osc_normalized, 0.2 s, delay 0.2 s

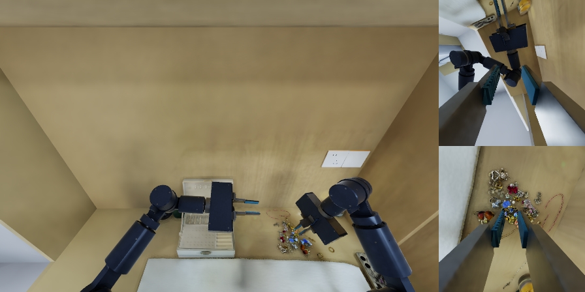R 495 -340 81, 11 24 -96, 94 28 18, 19. L 476 -126 257, -4 -100 -4, 93 -5 37, 31. Base. Camera 145 1 716, 85 0 -52, 0 -100 0

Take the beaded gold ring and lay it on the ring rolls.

[0.001, 0.234, 0.174, 0.160, -0.248, 0.332, 0.86, 0.000, 0.000, 0.000, 0.000, 0.000, 0.000, 0.33, 0.000, 0.000, 0.000]
